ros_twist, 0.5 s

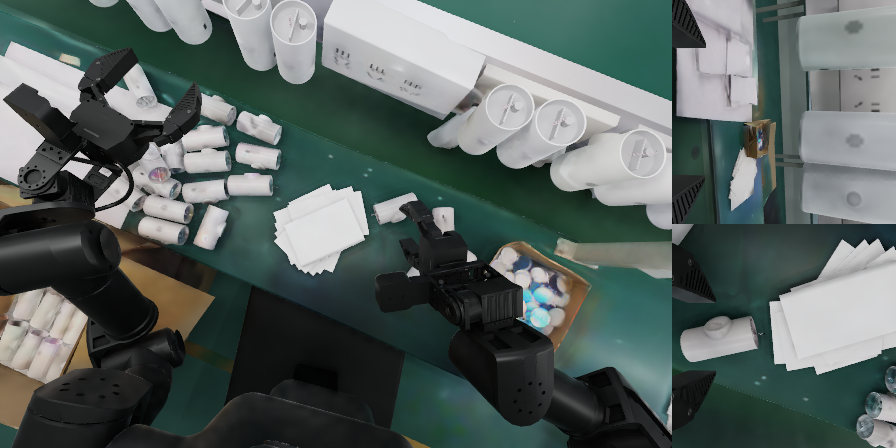R 342 -95 98, 38 29 -88, 84 28 46, 65. L 485 342 264, 94 -25 -25, -26 -97 -2, 108. Camera 264 29 764, 7 2 -100, 23 -97 0

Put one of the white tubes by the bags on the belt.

right_twist: {linear: {x: -0.005, y: 0.026, z: -0.009}, angular: {x: -0.13, y: -0.02, z: 0.10}}
right_gripper: {position: 0.065}
left_twist: {linear: {x: 0.000, y: 0.000, z: 0.000}, angular: {x: 0.00, y: 0.00, z: 0.00}}
left_gripper: {position: 0.108}
